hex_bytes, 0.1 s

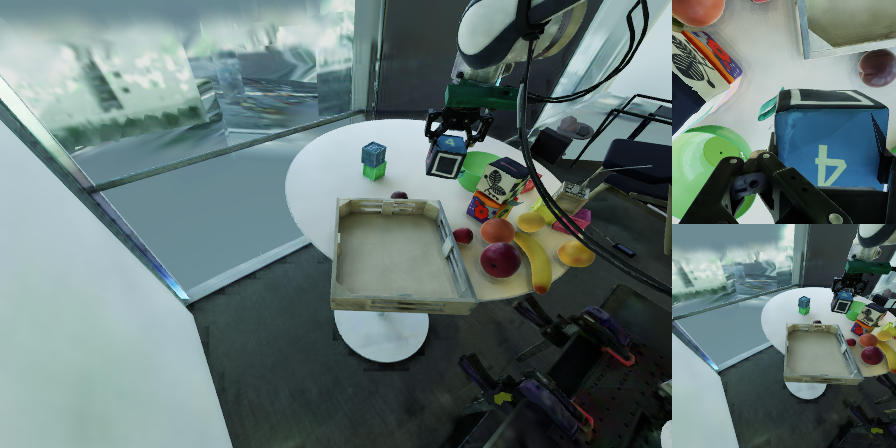R 287 330 584, 1 100 0, -98 1 19, 70. Camera 493, 0 72 70, 100 0 0

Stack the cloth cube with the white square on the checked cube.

8347937297FF8037177BB
